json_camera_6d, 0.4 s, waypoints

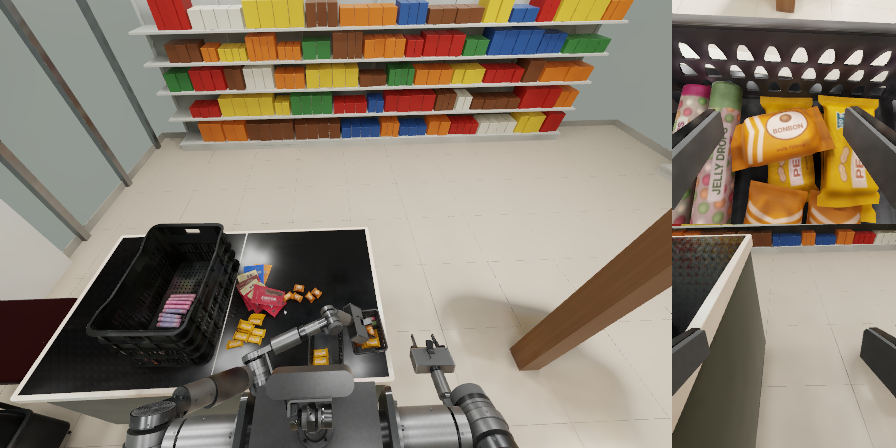R 376 493 1199, -2 -40 92, 100 -1 1, 80. L 160 489 1280, 65 47 60, 18 68 -72, 64. Camera 1312, -1 -70 -71
{"right": {"position": [0.376, 0.493, 1.199], "rotation": [-0.006, -0.916, -0.402, 1.000, -0.013, 0.014], "gripper": 0.080}, "left": {"position": [0.160, 0.489, 1.280], "rotation": [0.742, -0.570, -0.352, 0.179, 0.675, -0.716], "gripper": 0.064}}

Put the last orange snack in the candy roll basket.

{"right": {"position": [0.376, 0.493, 1.199], "rotation": [-0.006, -0.916, -0.401, 1.000, -0.013, 0.015], "gripper": 0.079}, "left": {"position": [0.131, 0.447, 1.233], "rotation": [0.742, -0.570, -0.354, 0.177, 0.675, -0.716], "gripper": 0.063}}
